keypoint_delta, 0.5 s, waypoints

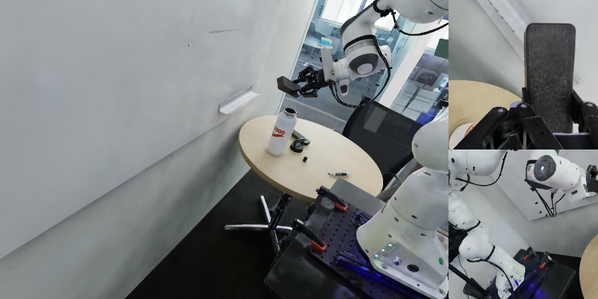R 358 335 1029, -71 62 33, -13 -58 80, 42. Camera 685, 11 56 82, 98 -19 0

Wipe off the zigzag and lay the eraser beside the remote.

R606577593530511519554574462
